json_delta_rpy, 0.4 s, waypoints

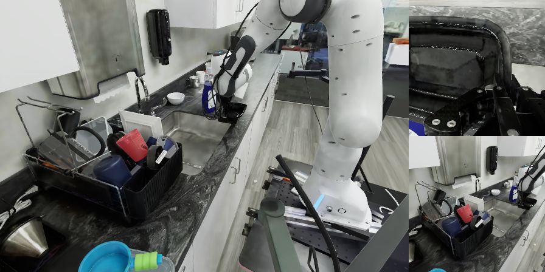R 490 -269 227, -2 -25 -97, -14 96 -24, 12. Camera 94 670 741, 42 -74 -53, -87 -49 0

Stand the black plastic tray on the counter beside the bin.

{"arm": {"position": {"x": 11.4, "y": -141.4, "z": 4.0}, "rotation": {"roll": -0.4, "pitch": 0.8, "yaw": -0.8}, "grip": 0.00}}
